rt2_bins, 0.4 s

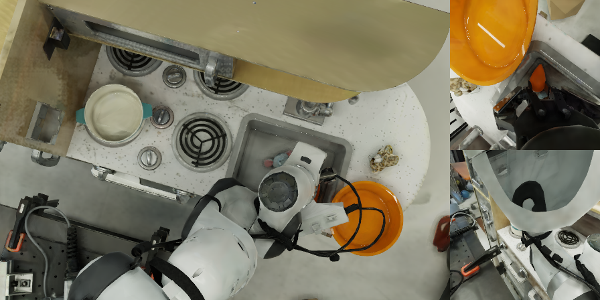R 572 -391 -44, 14 -27 -95, -59 75 -30, 36. Camera 482 -217 1335, 7 2 -100, 31 -95 0

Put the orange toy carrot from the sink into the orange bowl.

0 122 127 193 129 124 101 255
